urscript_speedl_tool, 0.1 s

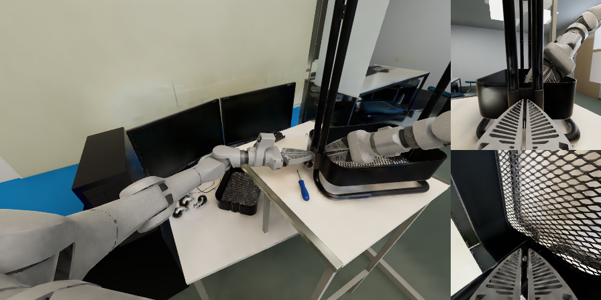R 326 442 546, -49 63 60, 1 69 -72, 10. L 281 443 550, 100 7 2, 2 0 -100, 3. Base. Head 13 36. Camera 548, -5 58 82, 100 9 0

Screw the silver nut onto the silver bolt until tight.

speedl(in_tool([-0.002, 0.005, 0.002, 0.00, 0.00, 0.00]), a=5) # right
rq_move(248) # right
speedl(in_tool([0.000, 0.000, 0.000, 0.00, 0.00, 0.00]), a=5) # left
rq_move(248) # left
set_base([0.000, 0.000, 0.00])
set_head([0.00, 0.00])
